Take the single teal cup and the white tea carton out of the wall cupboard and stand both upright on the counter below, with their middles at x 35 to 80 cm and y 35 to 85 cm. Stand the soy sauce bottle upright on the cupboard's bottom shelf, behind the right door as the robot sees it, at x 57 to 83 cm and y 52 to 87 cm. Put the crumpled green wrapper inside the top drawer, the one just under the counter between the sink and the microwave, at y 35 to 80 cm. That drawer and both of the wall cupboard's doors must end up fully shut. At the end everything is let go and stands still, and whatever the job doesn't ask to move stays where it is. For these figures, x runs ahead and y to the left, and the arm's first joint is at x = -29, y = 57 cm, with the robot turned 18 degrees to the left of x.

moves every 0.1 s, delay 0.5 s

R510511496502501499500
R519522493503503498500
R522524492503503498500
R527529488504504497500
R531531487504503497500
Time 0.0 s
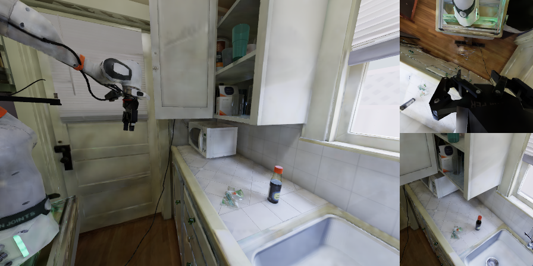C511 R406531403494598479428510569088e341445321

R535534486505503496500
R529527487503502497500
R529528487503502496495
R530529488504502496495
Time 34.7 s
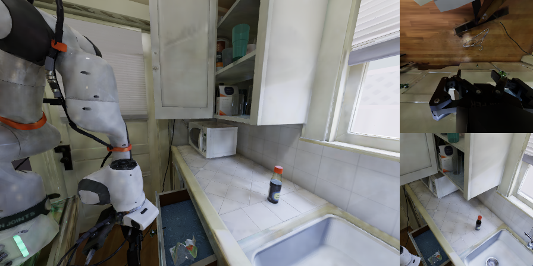C511 R446628333504600501466500594089e410461331

R546509512501500497500
R553508514501501494500
R560507517502501492500
R564507520503501490500
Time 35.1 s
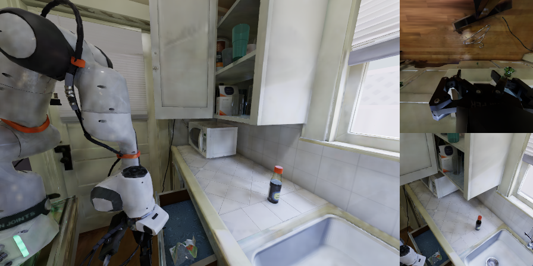C511 R455634336506600503465500594089e417468331

R567506521504502489500
R568506522504502488500
R557506517504502490500
R556506517504502490500
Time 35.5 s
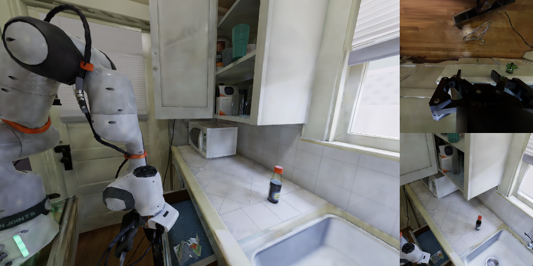C511 R463635339508600503463500593089e419470333

R553506515504502491500
R551507515503501491500
R543506512503501492500
R540506511503501493500
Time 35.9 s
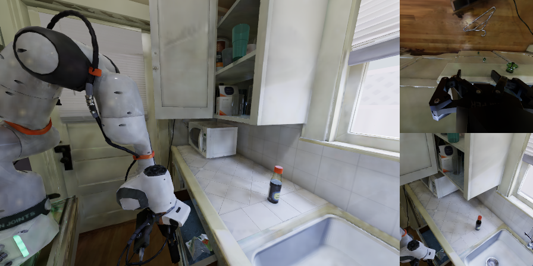C511 R476634344516599506463500593089e422473333

R536506509503502493500
R534506508502502494500
R531506507502502494500
R529506507502501495500
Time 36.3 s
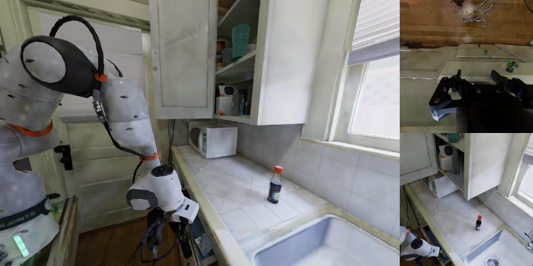C511 R486634348522597508463500593089e424477333

R528506506502501495500
R527506506502501495500
R525506505502501495500
R524505505502502495500
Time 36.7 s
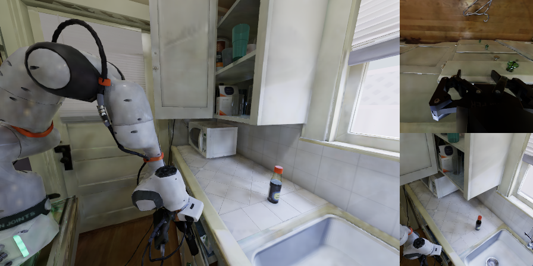C511 R492634350525596510463500593089e426479333

R524505505502502495500
R522505504501501496500
R520505503501501496500
R519505503501501497500
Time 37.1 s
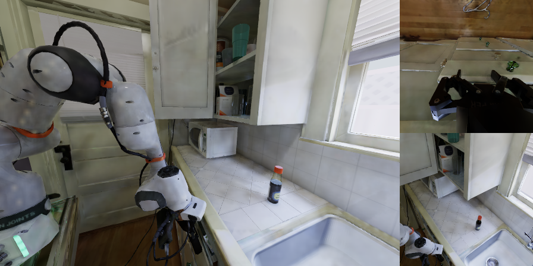C511 R495634351527596511463500593089e427480332

R517505503501501497500
R517506502501501497500
R517506502501501497500
R515505502501501497500
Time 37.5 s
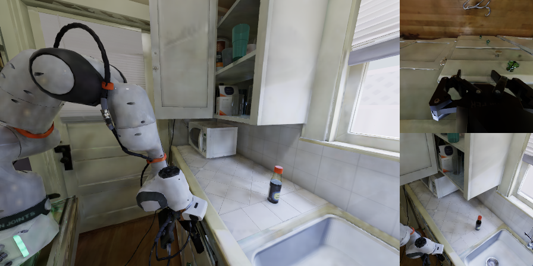C511 R497634352529595511463500593089e427481332

R511505501
R506504501
R501502500
hold
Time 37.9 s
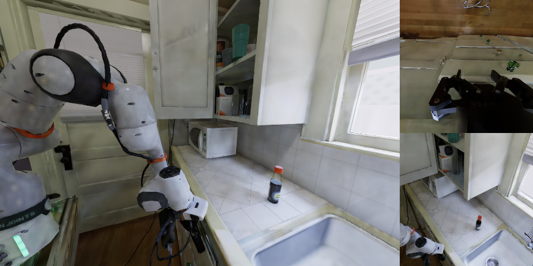C511 R498634352529595511463500593089e428481332

R501498501
R501497501
R501497501
R501497501
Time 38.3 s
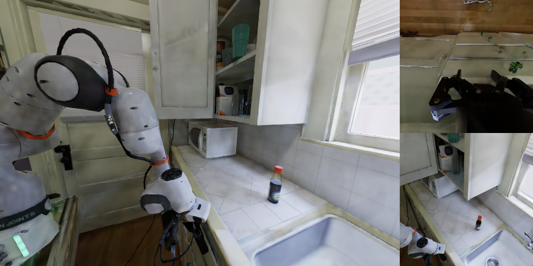C511 R501636353531594512464500593089e429484332

R501497501
R501497501
R501497501
R501497501
R490485497500500501500
R478473493
R464455490499498501500
R450438487499497502500
R451447488499497503500
R450440497499491501500
R451436507500486498500
R454430518502481496500
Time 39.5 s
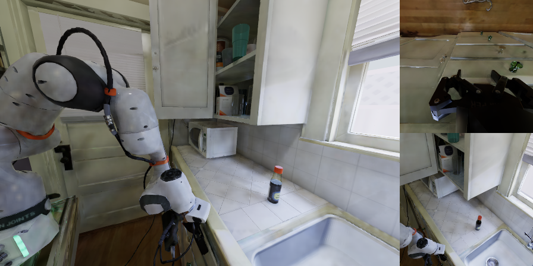C511 R501635352532594512465500594089e428482331

R457426521502478493500
R459426520502477492500
R460431519502477493500
R463437521502478494500e438475457
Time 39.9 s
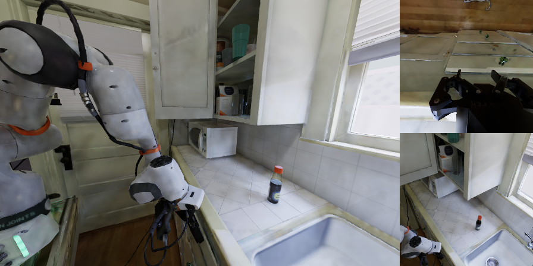C511 R496619353535592515461500592089e419471326

R467440525502479495500e443483457
R474441531502482495500e450489462
R480443537503483494500
R486449540504487495500
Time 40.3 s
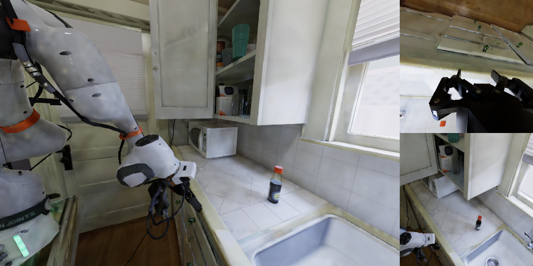C511 R493596363542586530444498583089e405460315

R491455542504489497500
R496459544504492498500
R501461545503494499500
R504463546502496499500
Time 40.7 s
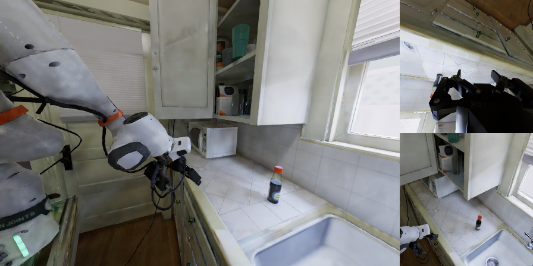C511 R491572372545578542430502572089e391455302

R506465546501497499500
R508467547501497499500
R509469549501497500500
R510470550501498500500
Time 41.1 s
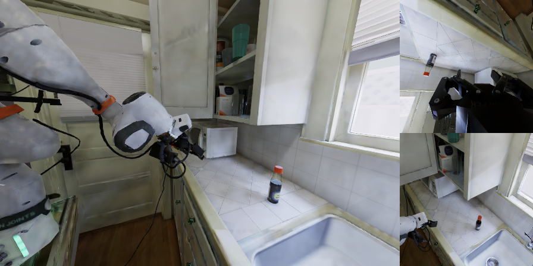C511 R495551384550569553425504566089e385455296

R511470550500498500500
R512470551500498499500
R514470551499498498500
R516470551499499498500
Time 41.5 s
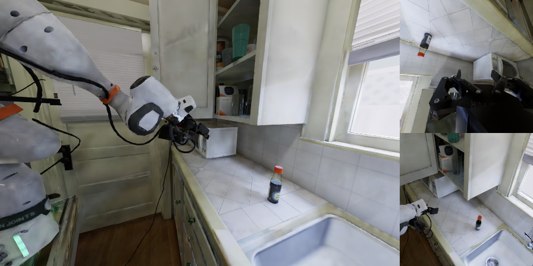C511 R501531397554560559424505565089e386455297

R518471551498499498500
R519471551498500498500
R520470551498500497500
R520469552498500497500
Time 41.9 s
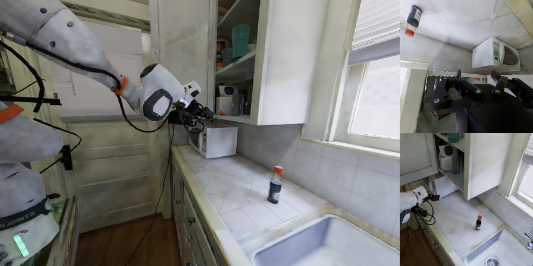C511 R507513410557551565423504564089e390455301

R521467553498500496500
R520466552498500496500
R519466552498500496500
R513475543497500498500
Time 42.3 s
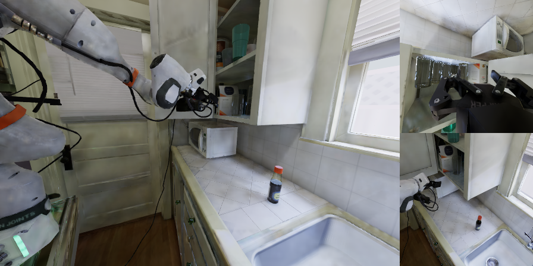C511 R514495424559542569423504563089e395455308

R508484535496500499500
R502498523495500501500
R498509515494500502500
R495517511493500503500
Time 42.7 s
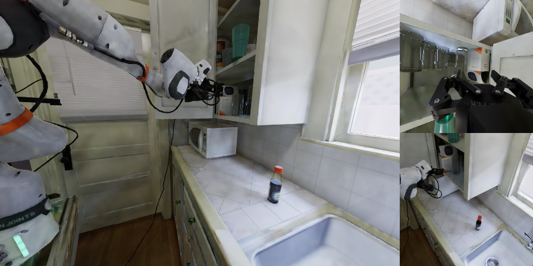C511 R522479437562532572423506564089e401456317

R493521510493499504500
R491522511493499504500
R490522512493499504500
R491518510494499503500
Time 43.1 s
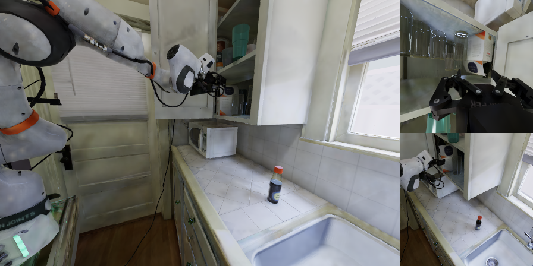C511 R526469444563527573423507564089e405458324

R493512506495500501500
R496506501496500500500
R498504498
R499503497
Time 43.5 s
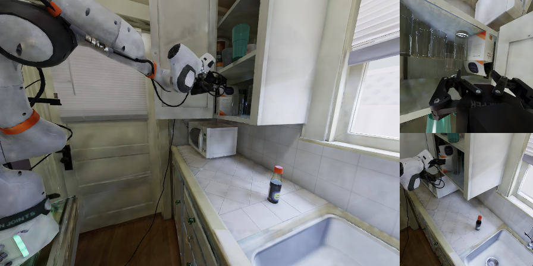C511 R527470445563529572423507564089e405458325

R500503497
R500503498
R500502498
hold
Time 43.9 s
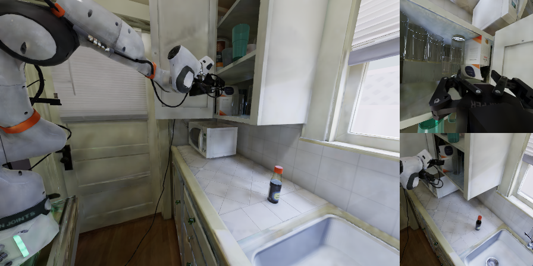C511 R525473448562533571423508563089e404457327

hold
R499498501
R499498502
R499498502
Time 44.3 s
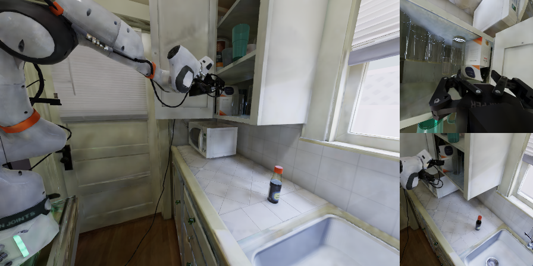C511 R525474447562534571423509563089e403456328

R499498502
R499498501
hold
hold
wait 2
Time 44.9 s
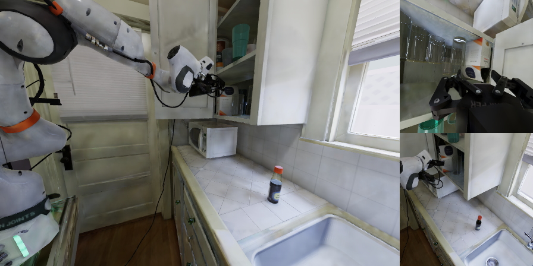C511 R525474447562534571423509563089e403456327

hold
hold
hold
R507497513501503500500
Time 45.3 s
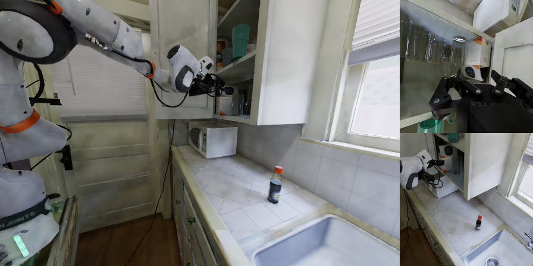C511 R524473447562534571423509563089e403456328

R513495525501505499500
R518493533501506500500
R519487537501507500500
R520482531501506499500
R521482524500505499500
R522486519499504500500
R523491517
R524495518
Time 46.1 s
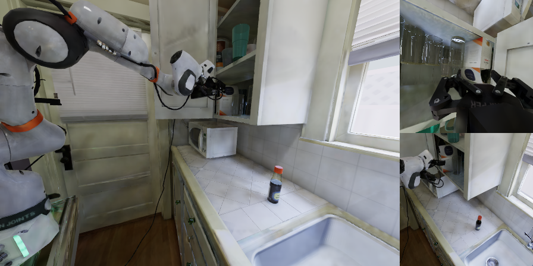C511 R527476453563534570424509565089e405458334

R524497519
R523498519
R522498519
R519498516
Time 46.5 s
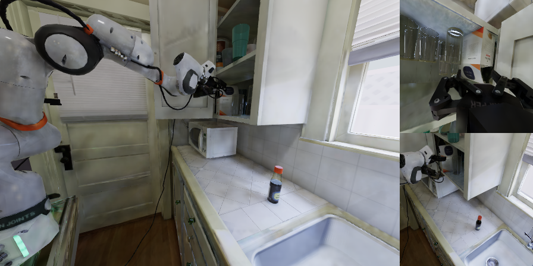C511 R531473461566533568427509567089e407460343

R516497514
R512497510
R509497507
R506494501502505503487
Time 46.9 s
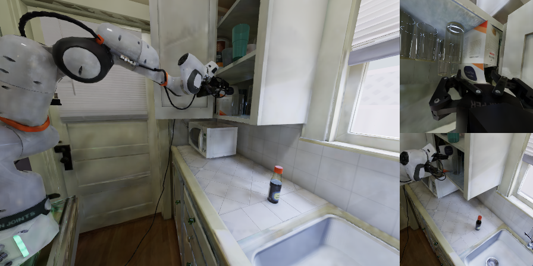C511 R536473465566533567427509568089e411464347

R505492495505509506487
R503490490507512508476
R500486487509514509485
R499483485510516509472
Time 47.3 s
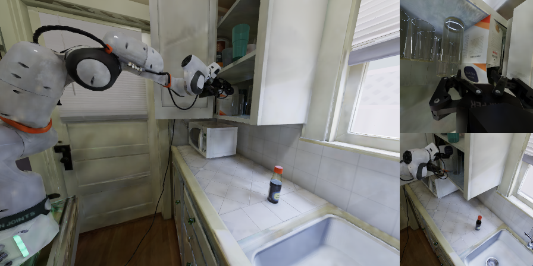C511 R539473468566533568427509567089e414468350

R498483483510517509481
R501486484509517507477
R503489486508517506486
R505491488507518505475
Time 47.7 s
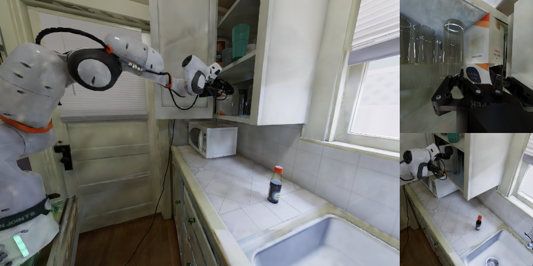C511 R541473466568533565431500572071e413468352

R507492490507518505483
R507491492506516504484
R507490493505514503493
R505490494503510502479
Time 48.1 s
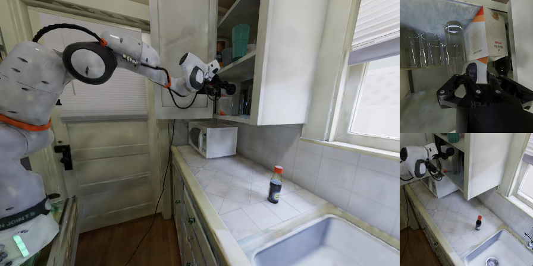C511 R542469463575533558443487581043e409465355

R504490495501507501485
R503491496500505501488
R502491497500504500495
R501491498500504500500
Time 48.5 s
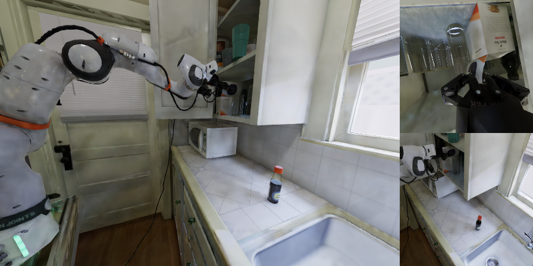C511 R544469461581532549455479587018e406464359

R501492498500504500500
R501492499
R500492500
R500493500
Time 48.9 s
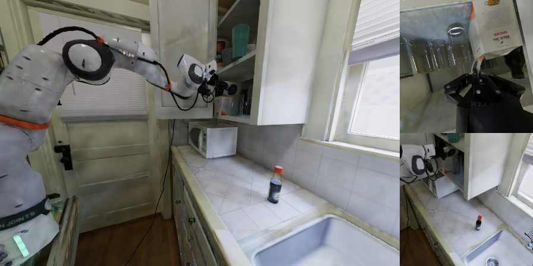C511 R545469460582533546460476588005e405465360

R500495500
R499492500
R499489501
R499488501
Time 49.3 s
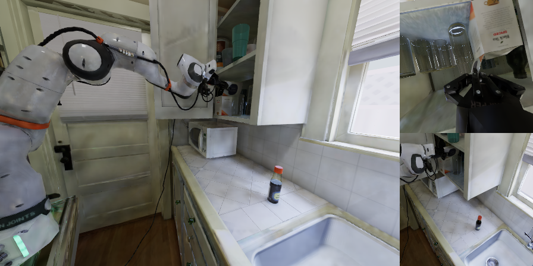C511 R545468459584533544463476590005e405465361

R499489501
R498493502
R498497503
R498500503
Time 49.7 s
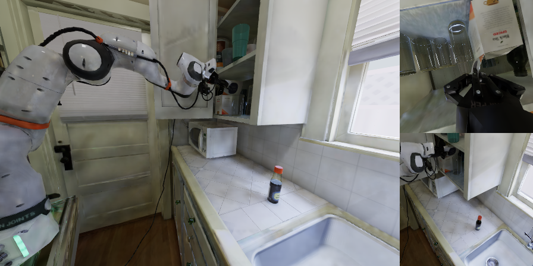C511 R545466459584533543463476590005e405465361

R498501503
R498501503
R498501503
R499501502
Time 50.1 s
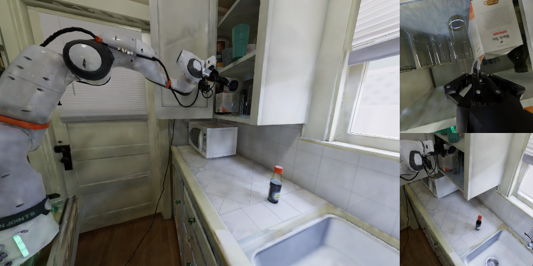C511 R545463459585532542464476590005e405465361

hold
hold
hold
hold
hold
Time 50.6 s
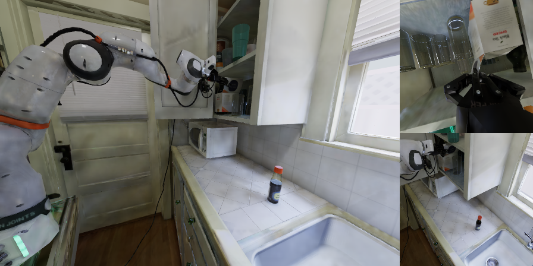C511 R545463460584532543464476590005e405465361

hold
hold
hold
hold
